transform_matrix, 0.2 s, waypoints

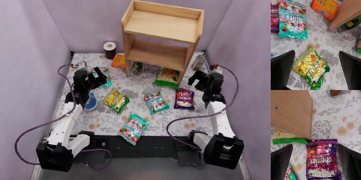R 337 -348 184, 88 -7 -46, -23 -93 -30, 89. L 332 252 226, 89 -8 -44, 12 -90 41, 90. Camera -177 21 951, 51 1 -86, 0 -100 -2
right matrix: 0.406 -0.230 0.885 0.337 -0.369 -0.927 -0.071 -0.348 0.836 -0.298 -0.461 0.184; gripper: 0.089
left matrix: 0.435 0.123 0.892 0.332 0.424 -0.902 -0.082 0.252 0.794 0.414 -0.445 0.226; gripper: 0.090

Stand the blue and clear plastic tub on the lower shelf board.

right matrix: 0.324 -0.125 0.938 0.372 -0.273 -0.962 -0.034 -0.367 0.906 -0.245 -0.346 0.179
left matrix: 0.465 0.090 0.881 0.318 0.341 -0.936 -0.085 0.263 0.817 0.340 -0.466 0.216; gripper: 0.084
